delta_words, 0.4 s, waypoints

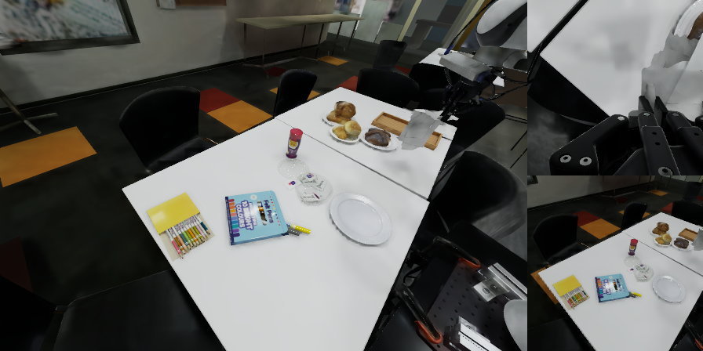R 646 286 614, 1 100 5, -2 -5 100, 9. Camera 518, 5 71 70, 100 -7 0

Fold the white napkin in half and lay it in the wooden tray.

R right 28 up 8 away 49 cw 22 close 9
